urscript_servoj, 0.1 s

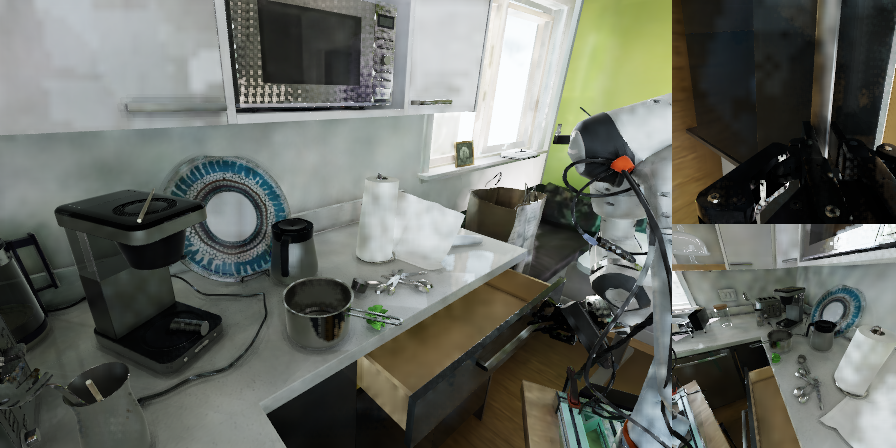R joints -24 19 -61 -155 107 125 -62, 130 -417 -75, 65 -32 -69, 61 -32 73, 16. Camera 327 536 547, 40 -85 -36, -91 -42 0
servoj([-0.4115, 0.3280, -1.0723, -2.6984, 1.8629, 2.1731, -1.0780])
rq_move(209)

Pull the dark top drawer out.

servoj([-0.4142, 0.3054, -1.0914, -2.7206, 1.8532, 2.1955, -1.1015])
rq_move(255)
